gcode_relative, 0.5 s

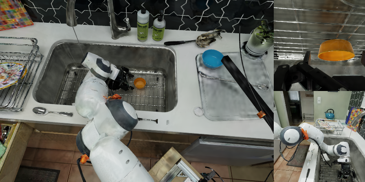R 578 -382 68, -50 -53 -69, 75 -67 -3, 88. Camera 134 -13 1012, 36 -32 -88, -67 -74 0

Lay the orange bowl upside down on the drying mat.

G91 G1 X0.2 Y-0.8 Z-0.8 A-0.3 B0.0 C0.1 S87.8
